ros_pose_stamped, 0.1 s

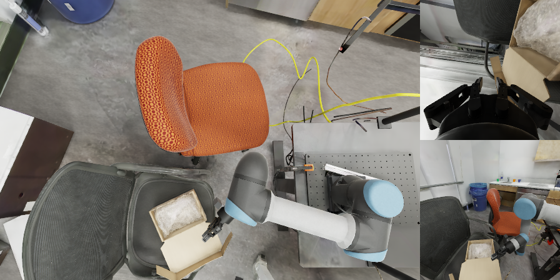R 586 180 667, 71 70 -8, 3 -15 -99, 36. Camera 557 -74 1868, 0 -15 -99, -100 2 0
pose: {position: {x: 0.5856, y: 0.1799, z: 0.6670}, orientation: {x: -0.696, y: 0.238, z: -0.300, w: 0.608}}
gripper: {position: 0.0358}

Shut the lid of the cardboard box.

pose: {position: {x: 0.5762, y: 0.1661, z: 0.6567}, orientation: {x: -0.687, y: 0.243, z: -0.296, w: 0.617}}
gripper: {position: 0.0360}
